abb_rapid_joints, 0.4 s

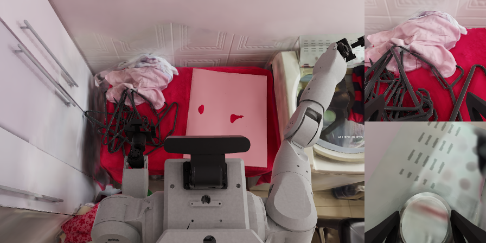R joints -49 -20 -27 34 -27 -23 -32, 787 -725 167, 49 -59 -64, -87 -42 -28, 57. L joints -32 3 3 -125 4 26 1, 440 246 133, 92 0 -39, 0 -100 0, 89. Camera -14 39 1339, 35 2 -94, 0 -100 -2
T_ROB_R: MoveAbsJ [-48.6,-19.8,-27.3,33.7,-27.2,-22.7,-32.2], vmax, fine, tool0;
T_ROB_R: g_MoveTo 57.1;
T_ROB_L: MoveAbsJ [-31.5,3.4,2.6,-124.9,4.2,26.2,0.5], vmax, fine, tool0;
T_ROB_L: g_MoveTo 89.2;

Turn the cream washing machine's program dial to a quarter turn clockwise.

T_ROB_R: MoveAbsJ [-48.4,-19.8,-27.3,33.9,-27.3,-22.7,-32.1], vmax, fine, tool0;
T_ROB_R: g_MoveTo 54.7;
